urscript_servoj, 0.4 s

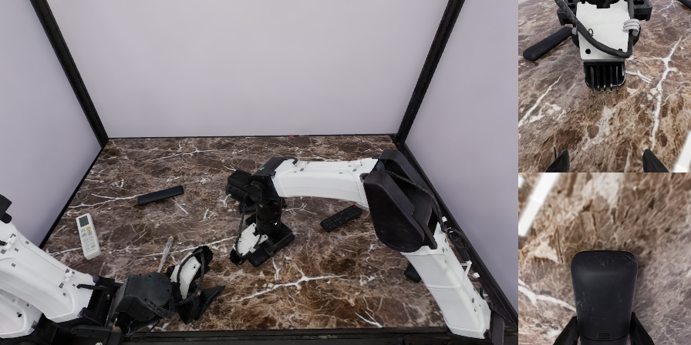R joints 61 134 108 -65 0 -75, 239 -24 20, -2 -1 -100, 74 67 -2, 37. L joints -82 86 13 42 -32 -17, 128 98 58, 61 -65 -45, -73 -68 -1, 57. Camera -174 -20 663, 73 3 -68, 4 -100 -1
servoj([1.0645, 2.3392, 1.8806, -1.1338, 0.0022, -1.3105]) # right
rq_move(156) # right
servoj([-1.4383, 1.5081, 0.2191, 0.7362, -0.5607, -0.2896]) # left
rq_move(102) # left

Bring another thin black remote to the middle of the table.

rq_move(74) # right
rq_move(100) # left
